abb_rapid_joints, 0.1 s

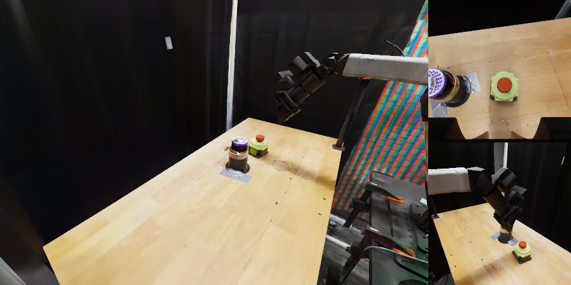R joints -4 114 116 -54 0 1, 486 -35 206, 62 -5 -79, -9 -100 0, 30. Camera 274 648 467, 56 -67 -49, -76 -65 1
MoveAbsJ [-4.1,114.3,116.2,-53.7,0.4,0.7], vmax, fine, tool0;
g_MoveTo 30.3;

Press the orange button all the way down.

Stop;
